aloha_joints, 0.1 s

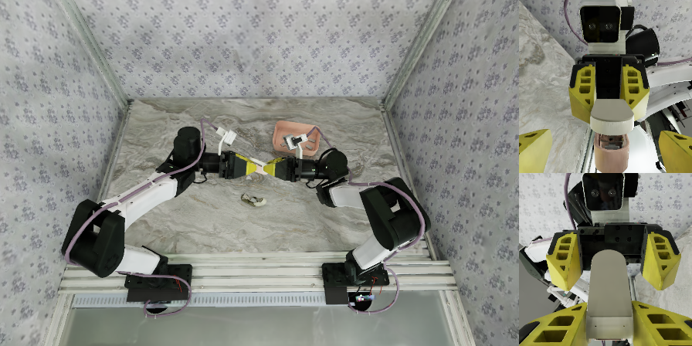R joints 23 91 32 78 -67 69, 246 -30 257, -3 99 12, 63 11 -77, 27. L joints -28 80 47 17 64 -37, 250 14 262, -2 -99 -13, -63 -9 77, 75. Camera -172 -6 948, 50 0 -86, -1 -100 0
[-0.483, 1.398, 0.814, 0.305, 1.117, -0.642, 0.81, 0.401, 1.588, 0.562, 1.361, -1.169, 1.202, 0.29]

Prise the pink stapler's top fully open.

[-0.483, 1.398, 0.814, 0.305, 1.114, -0.641, 0.82, 0.401, 1.588, 0.562, 1.361, -1.169, 1.203, 0.17]
